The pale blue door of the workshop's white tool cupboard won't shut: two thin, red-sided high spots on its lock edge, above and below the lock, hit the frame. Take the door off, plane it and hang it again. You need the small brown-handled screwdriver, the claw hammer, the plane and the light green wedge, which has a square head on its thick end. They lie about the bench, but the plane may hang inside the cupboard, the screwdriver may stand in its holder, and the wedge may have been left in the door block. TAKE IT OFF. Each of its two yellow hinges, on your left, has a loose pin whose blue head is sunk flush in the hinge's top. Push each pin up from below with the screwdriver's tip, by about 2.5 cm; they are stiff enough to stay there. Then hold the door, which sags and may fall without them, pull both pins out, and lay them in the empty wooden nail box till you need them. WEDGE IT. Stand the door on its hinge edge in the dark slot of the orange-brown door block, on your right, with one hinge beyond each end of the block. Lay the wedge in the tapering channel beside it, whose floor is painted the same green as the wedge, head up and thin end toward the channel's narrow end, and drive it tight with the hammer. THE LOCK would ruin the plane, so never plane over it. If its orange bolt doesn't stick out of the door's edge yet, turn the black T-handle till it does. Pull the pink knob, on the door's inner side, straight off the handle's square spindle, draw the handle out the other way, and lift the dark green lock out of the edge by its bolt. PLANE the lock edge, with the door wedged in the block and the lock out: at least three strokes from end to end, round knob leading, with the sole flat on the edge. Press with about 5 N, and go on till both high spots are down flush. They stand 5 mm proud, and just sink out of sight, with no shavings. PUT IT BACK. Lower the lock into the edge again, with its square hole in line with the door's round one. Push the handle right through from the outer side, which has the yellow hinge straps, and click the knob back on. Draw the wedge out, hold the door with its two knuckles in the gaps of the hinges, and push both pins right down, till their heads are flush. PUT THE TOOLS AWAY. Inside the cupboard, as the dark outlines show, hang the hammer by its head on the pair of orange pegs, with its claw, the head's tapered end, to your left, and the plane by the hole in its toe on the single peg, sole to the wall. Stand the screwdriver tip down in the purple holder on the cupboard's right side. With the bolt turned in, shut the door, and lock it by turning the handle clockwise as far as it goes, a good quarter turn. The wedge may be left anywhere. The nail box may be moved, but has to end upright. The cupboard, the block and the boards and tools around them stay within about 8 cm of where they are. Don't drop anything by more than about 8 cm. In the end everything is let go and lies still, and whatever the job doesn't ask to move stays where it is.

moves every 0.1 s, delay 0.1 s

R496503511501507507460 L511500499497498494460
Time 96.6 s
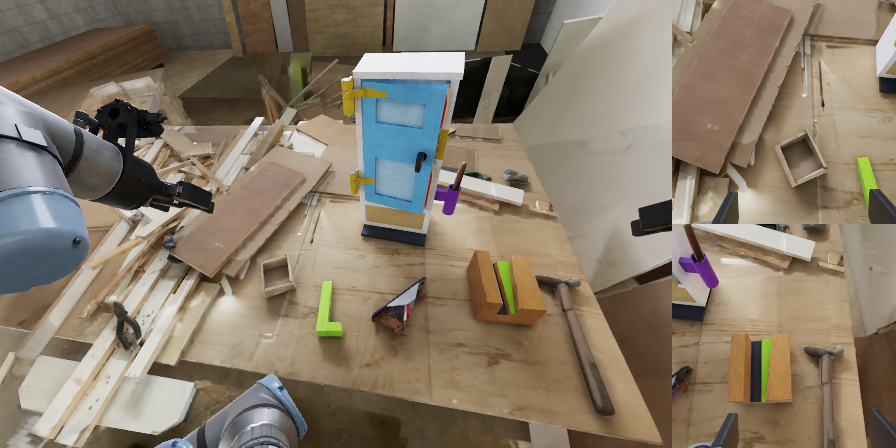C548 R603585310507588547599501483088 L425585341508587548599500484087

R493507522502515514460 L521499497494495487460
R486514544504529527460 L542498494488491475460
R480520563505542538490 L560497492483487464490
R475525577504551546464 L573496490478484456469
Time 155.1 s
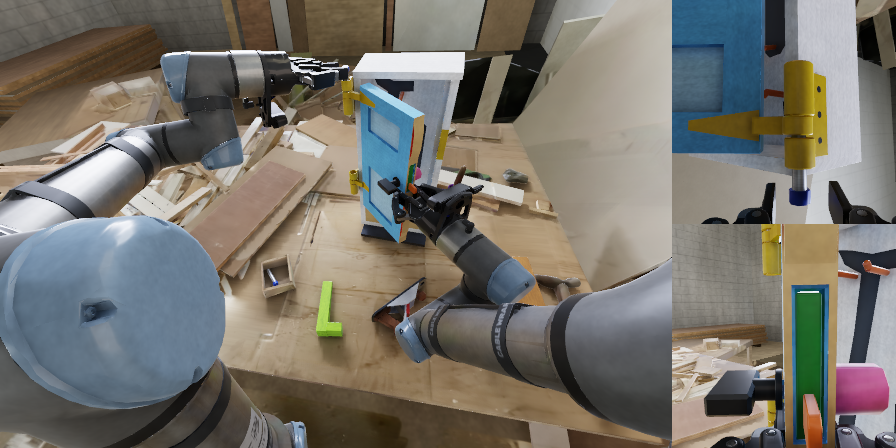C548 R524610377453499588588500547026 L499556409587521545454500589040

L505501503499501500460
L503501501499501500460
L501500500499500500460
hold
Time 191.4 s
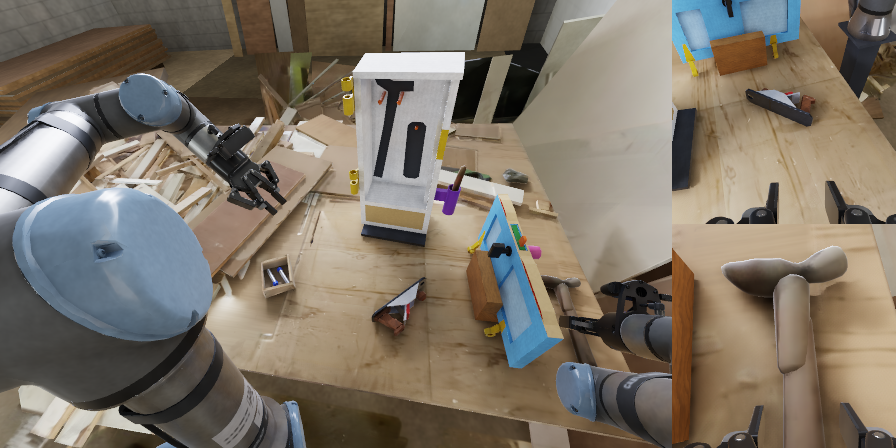C548 R626683318502589546597511476049 L456612365563570467454500411035

R500499500500499500460
R500500500500499500472
R500500500500499500473
R500500500500500500473
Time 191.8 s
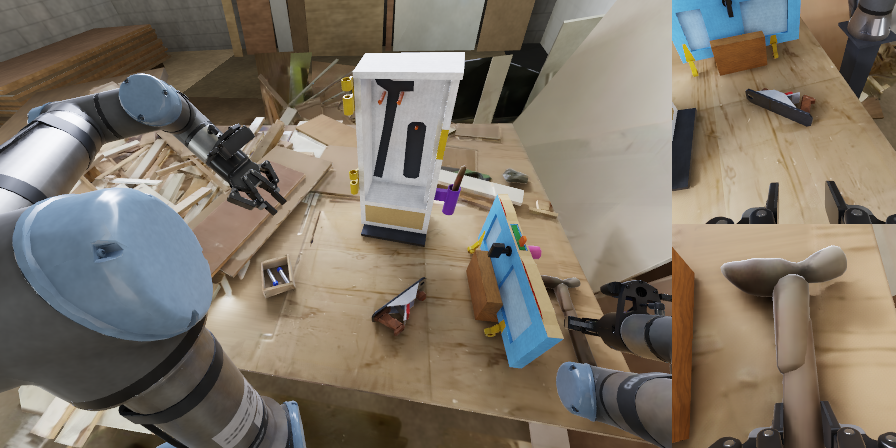C548 R626683317502589546597510476028 L456612365563570467454500411035

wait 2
R501488499
R502476498
R503453496
R504434494
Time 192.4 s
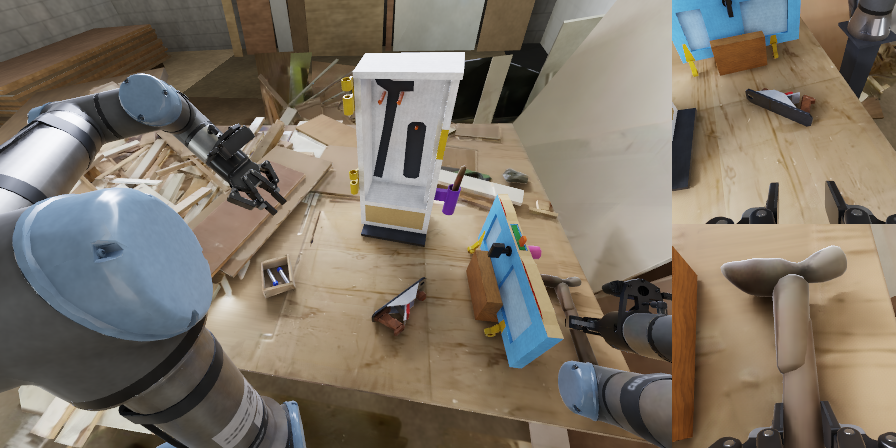C548 R626680317502589546597511476028 L456612365563570467454500411035

R504421501496504505490
R503413508493508511490
R500423529484518523490
R497434546477527535490
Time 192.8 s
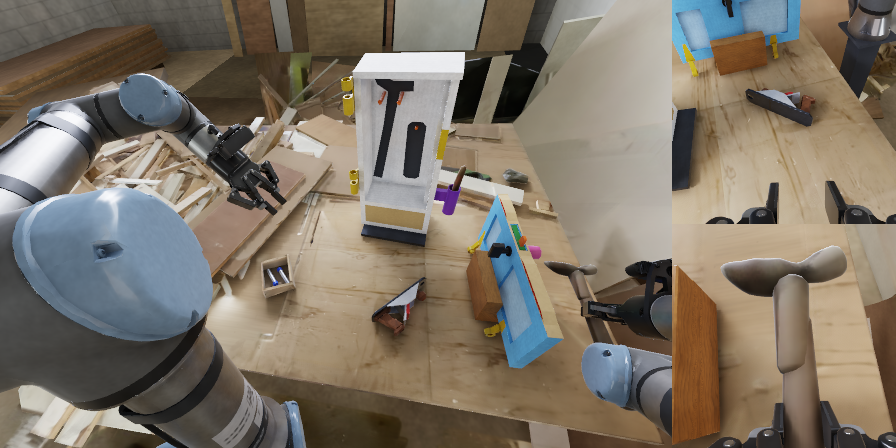C548 R628664318500590544595513473028 L456612365563570467454500411035

R495446561470534544490
R493455571466538550490
R493461577464541553490
R493463581463542554490
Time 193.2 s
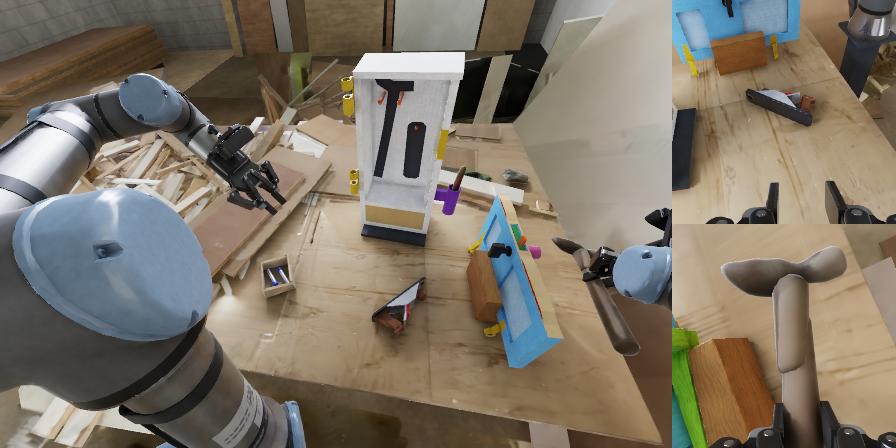C548 R626650331478594526577533446028 L456612365563570467454500411035

R493464583462542555490
R494465584462543555490
R494465585462543555490
R495465586462543555490
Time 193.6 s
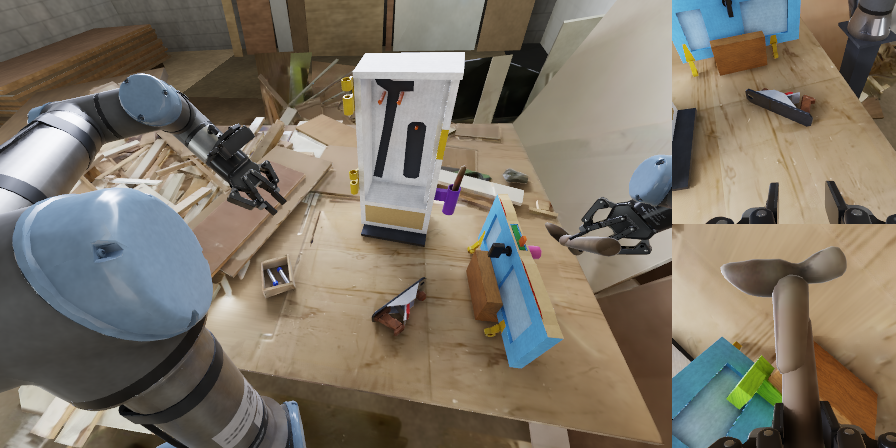C548 R624641351443582512536537414028 L456612365563570467454500411035

R486469583463541553490
R477472580465539551490
R462484561474529539490
R451494543482520527490
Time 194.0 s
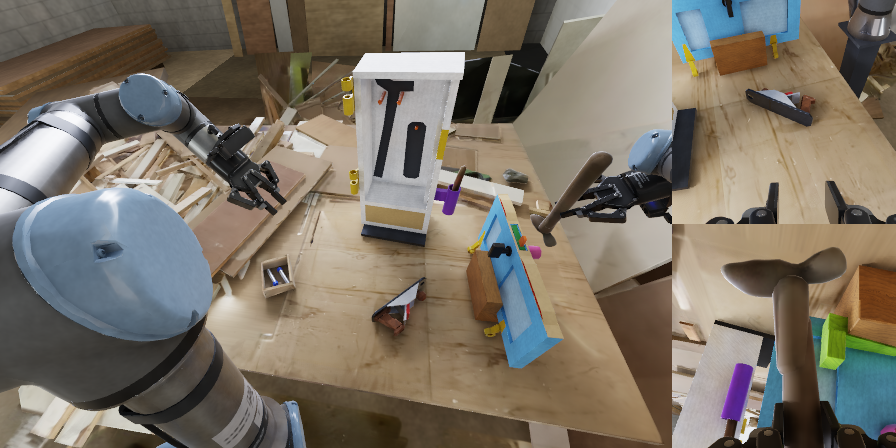C548 R621633370418554516491515402028 L456612365563570467454500411035

R449502526489511516490
R451507513494505509490
R464506506497502504490
R476502503
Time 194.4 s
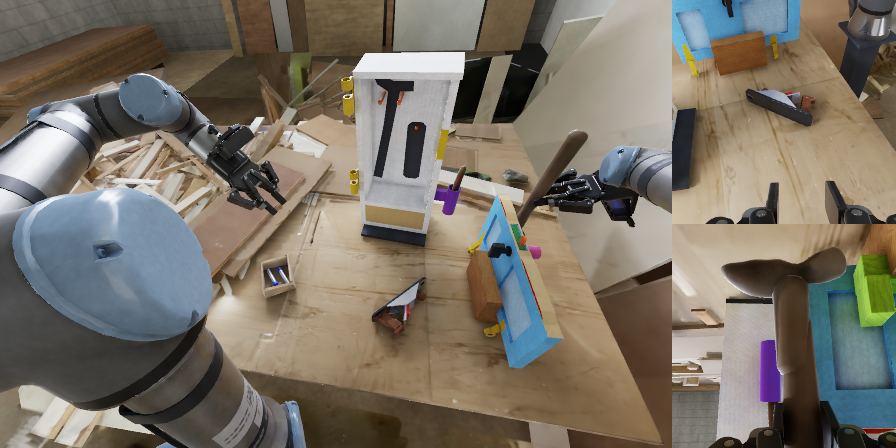C548 R610633379412542521477500403028 L456612365563570467454500411035

R486501501
R493500500
R496499500
R497499500
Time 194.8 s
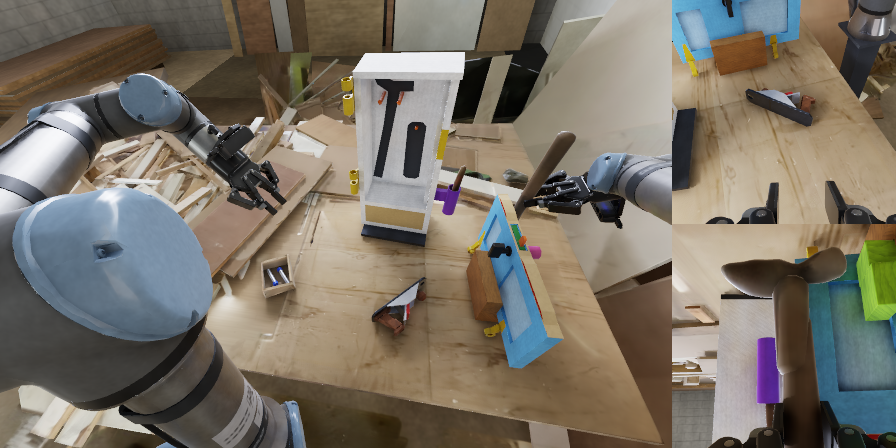C548 R606633379411541521477499403028 L456612365563570467454500411035

R498499500
hold
hold
hold
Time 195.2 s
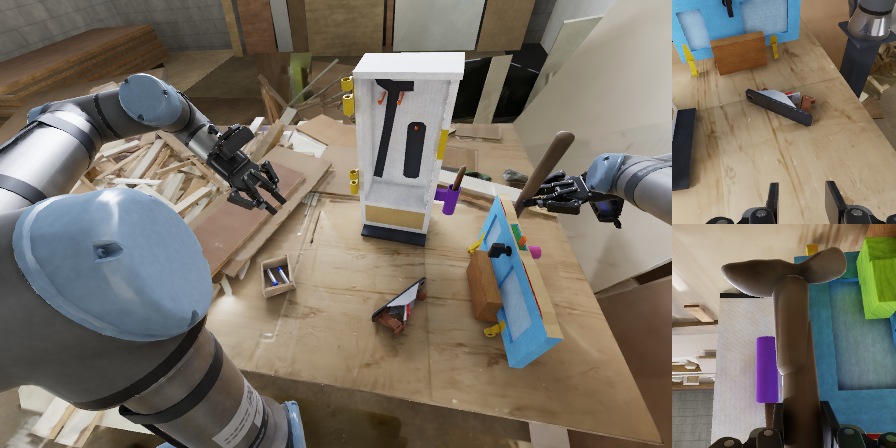C548 R605633379411541521477499403028 L456612365563570467454500411035

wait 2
R495501511499501501490
R490502522
R490502521
R492503518
R490503480
R488502444
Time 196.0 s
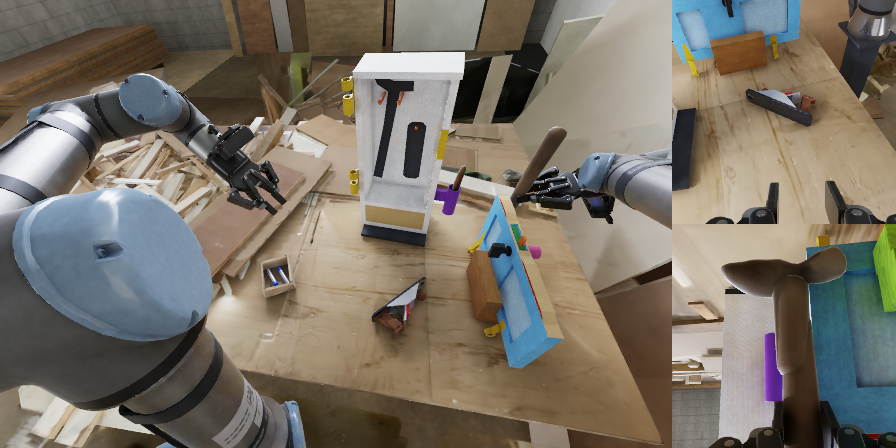C548 R603633383411540521476498403028 L456612365563570467454500411035

R489502442
R493500452
R501501501
R508501547
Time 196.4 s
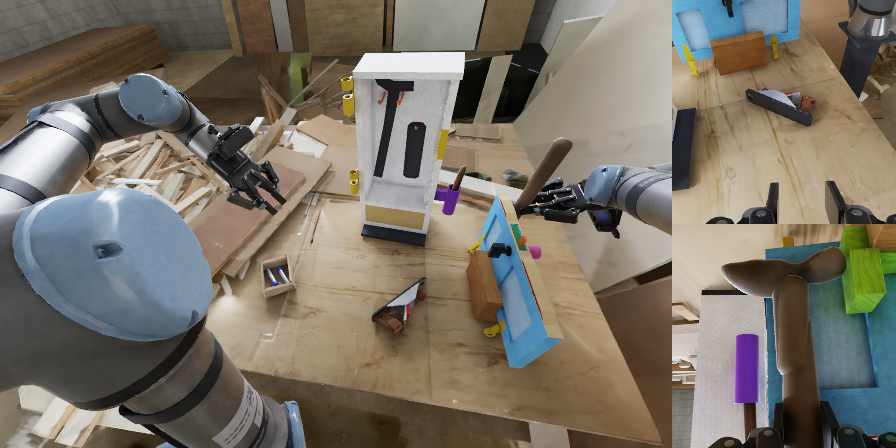C548 R600633372411540521476498403028 L456612365563570467454500411035

R509502552
R507503546
R499503495
R492503448
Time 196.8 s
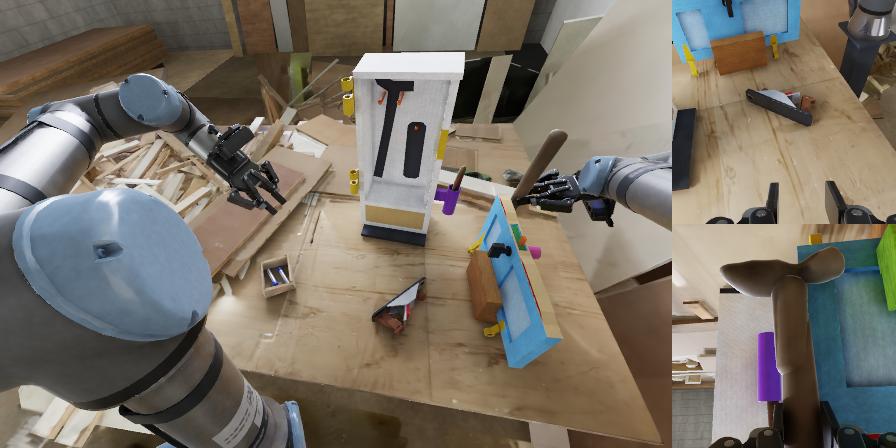C548 R602633381411540522476499403028 L456612365563570467454500411035

R491503442
R493500450
R501501502
R509501551
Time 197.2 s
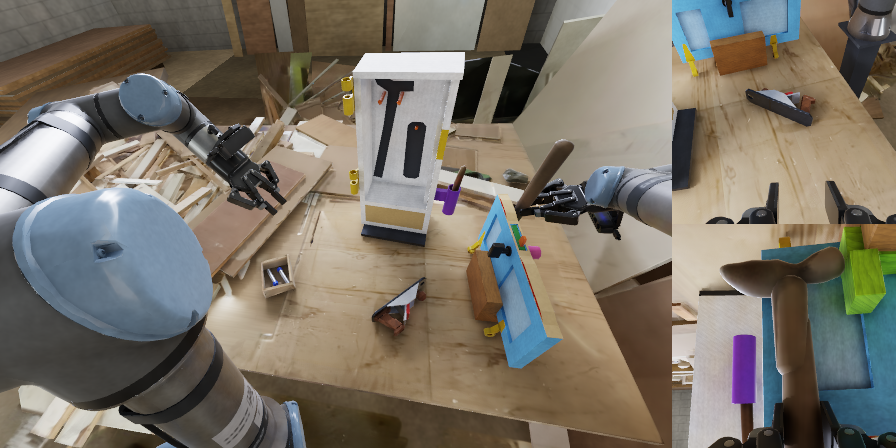C548 R600633371411540521476498403028 L456612365563570467454500411035

R509502557
R508502550
R499503496
R491503447
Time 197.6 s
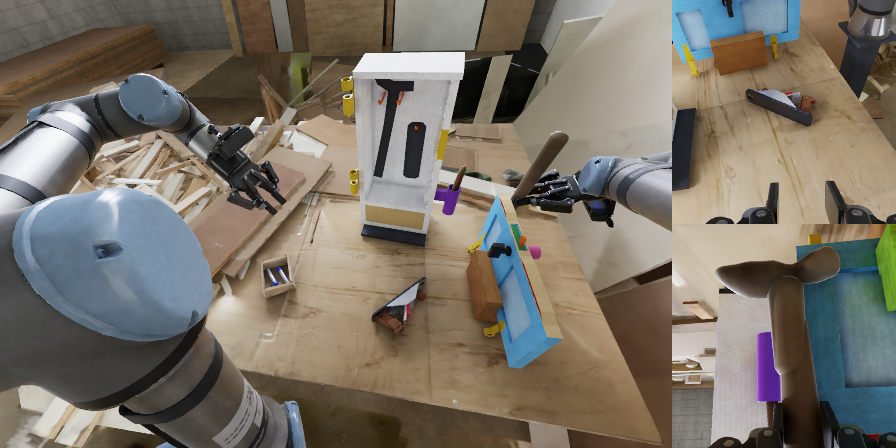C548 R602633381411540522476499403029 L456612365563570467454500411035

R491503441
R493500449
R499501487
R504501522
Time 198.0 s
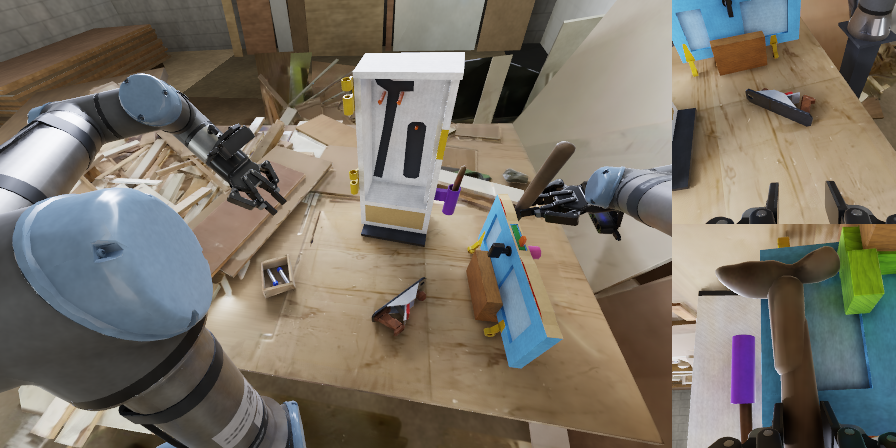C548 R600633370411540521476498403029 L456612365563570467454500411035

R505502529
R505502528
R503502518
R502502510
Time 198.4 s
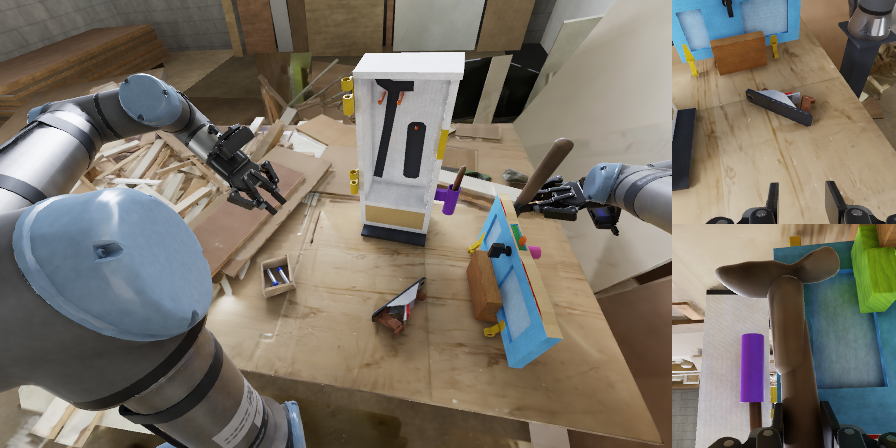C548 R601633375411540522476499403029 L456612365563570467454500411035

R501502505
R500502502
R500502501
hold
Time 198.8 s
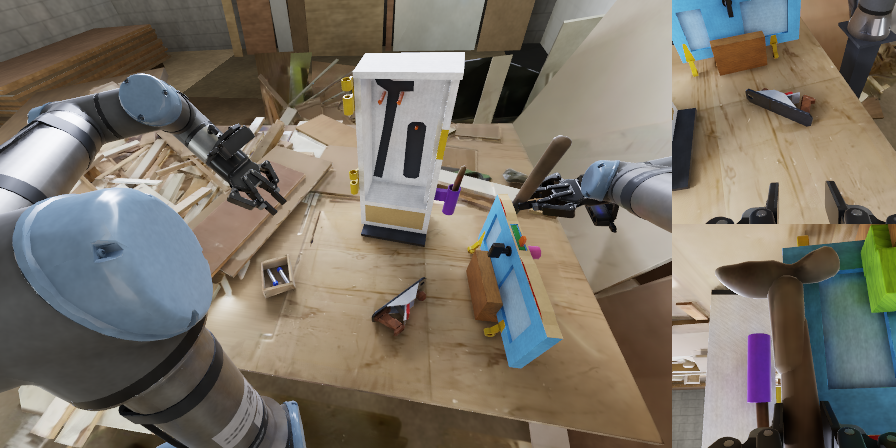C548 R601633377411540522476498403029 L456612365563570467454500411035

hold
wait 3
R505489501
R511479502499500501490
R520457502499500500490
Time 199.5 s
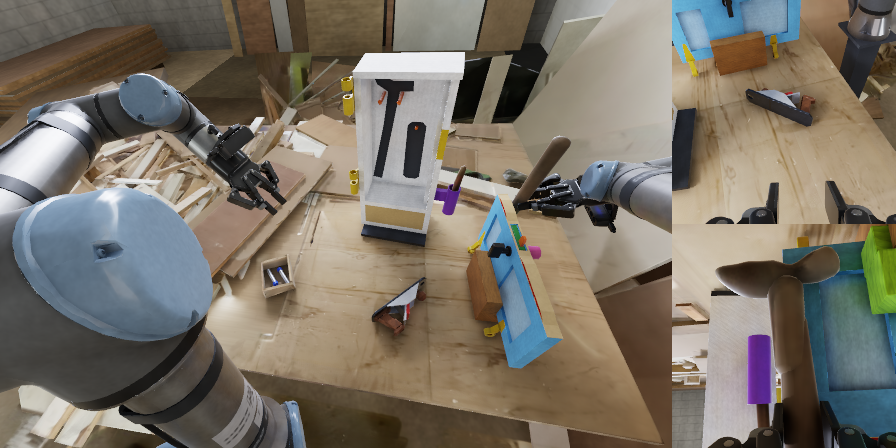C548 R601633377411540521476498403029 L456612365563570467454500411035

R528438503
R522423495505499493490
R514413488510498487490
R498412477518497480490
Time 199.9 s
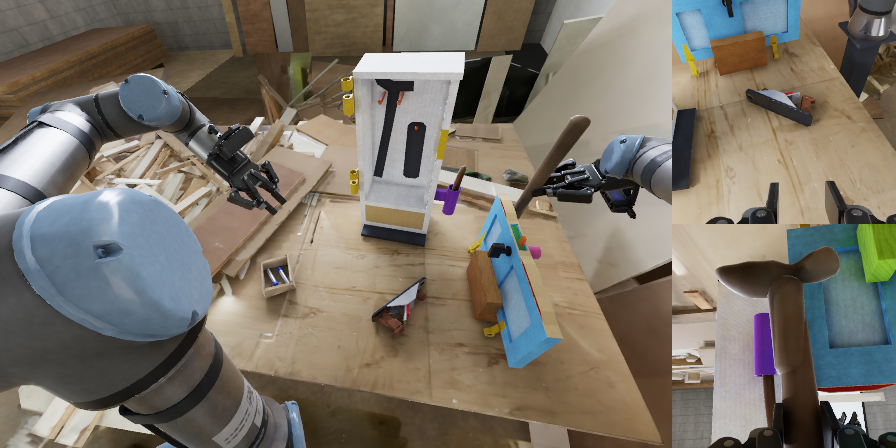C548 R606621378411541521476498403029 L456612365563570467454500411035

R484414468524497474490
R472418462528497469490
R463422459531496467490
R452431457534496464490
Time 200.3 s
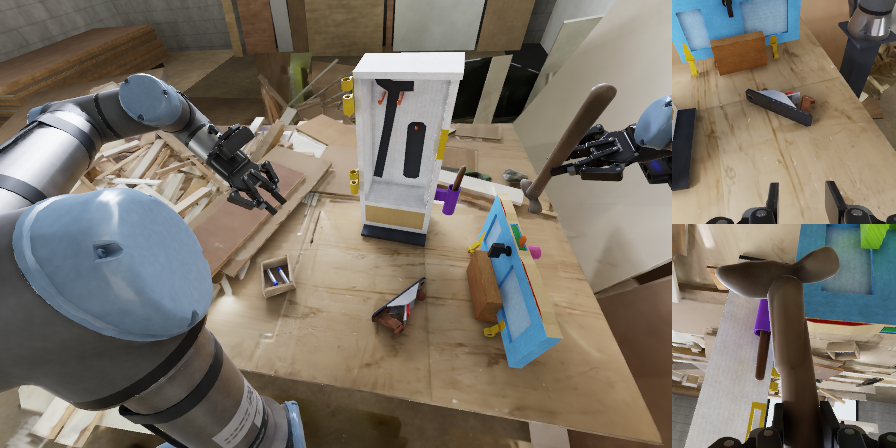C548 R604601371420553527481519404029 L456612365563570467454500411035

R443438457536496463490
R433453459537496463490
R425464461537496463490
R419476465538497462490
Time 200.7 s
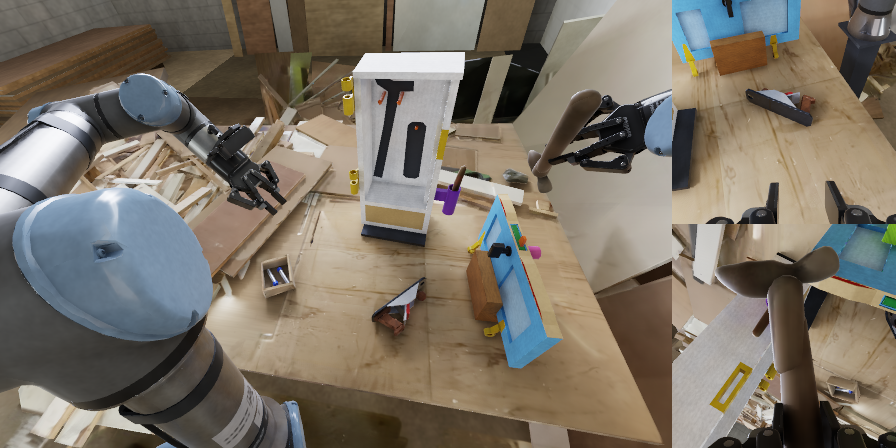C548 R590586361437566541495550413029 L456612365563570467454500411035

R414484468538497461490
R412492478542499457490
R411496486546501453490
R415502502552505449490
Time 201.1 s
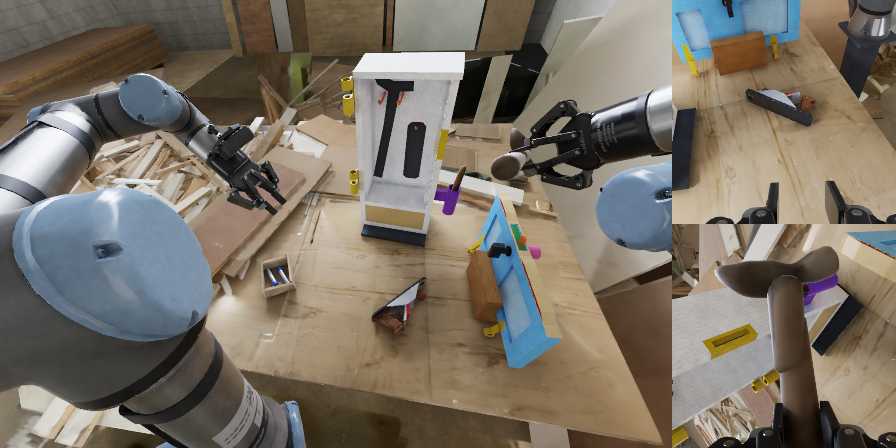C548 R569583354458568560519572433029 L456612365563570467454500411035

R419505514556507446490
R422508524561510442490
R426507530560511443490
R437508524553511450490
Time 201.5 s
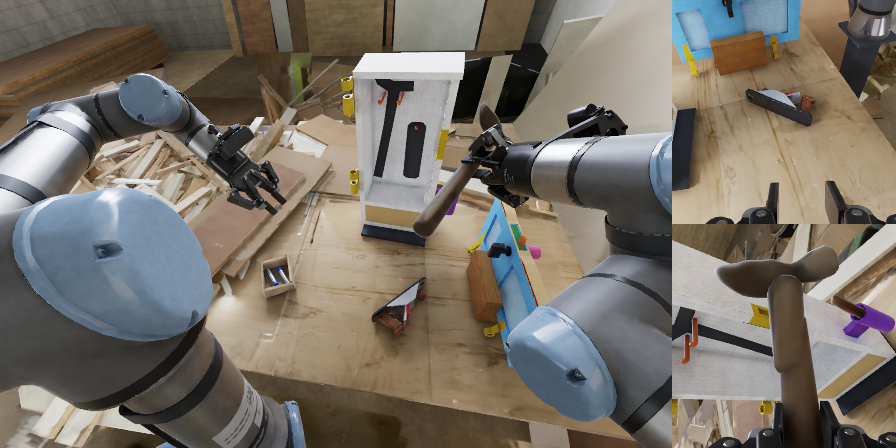C548 R551585357483550585548579463029 L456612365563570467454500411035

R441507522551511453490
R452512514543512459490
R453513515542511460490
R461517513537511464490
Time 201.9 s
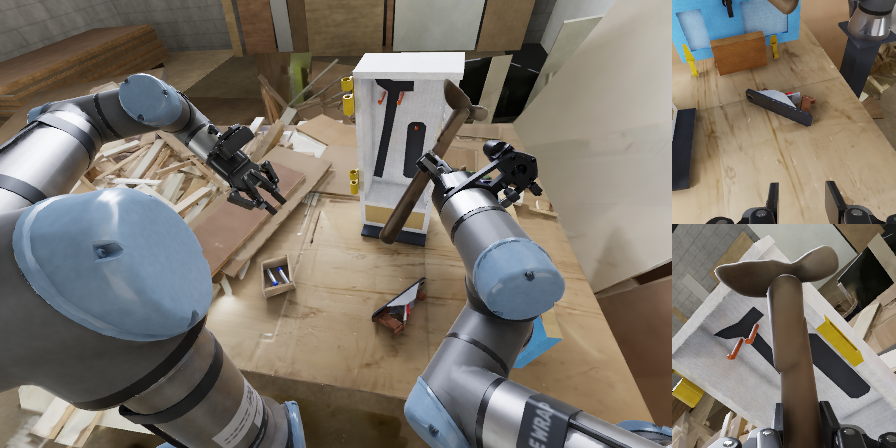C548 R537585364500517599573567489029 L456612365563570467454500411035

R456520522540512461490
R464521520534511467490
R456526530540512461490
R460530544537511465490
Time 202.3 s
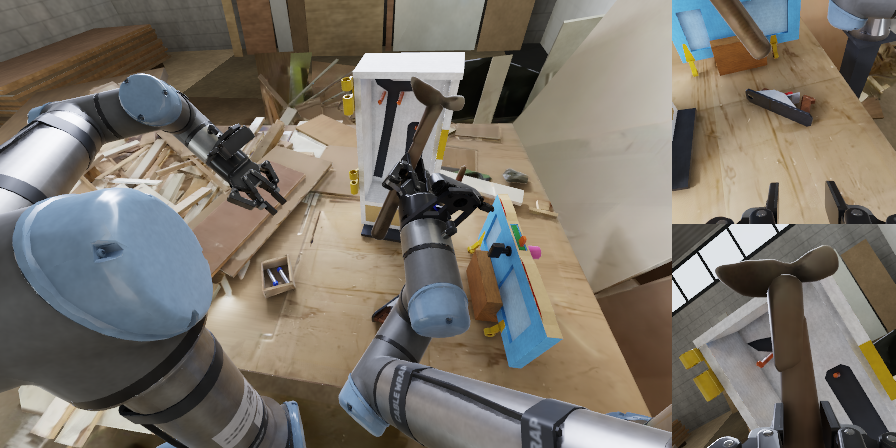C548 R528586368507488599588548500029 L456612365563570467454500411035

R464532556533510469490
R474532566525508477490
R484530571516506485490
R491525564509504491490
